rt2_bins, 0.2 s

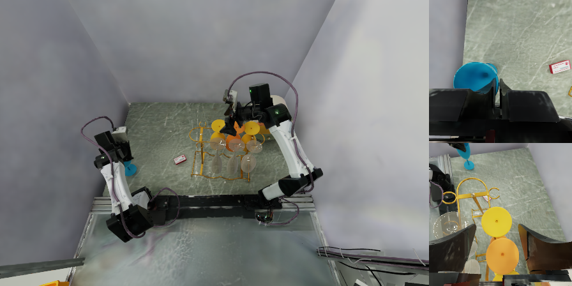R 271 -74 377, 26 84 -48, 97 -24 9, 87. L 208 397 184, 64 15 -75, 17 -98 -5, 6. Camera -193 1 961, 52 -4 -85, -2 -100 4

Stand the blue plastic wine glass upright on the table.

0 130 137 121 125 134 131 0 127 128 116 127 130 128 255
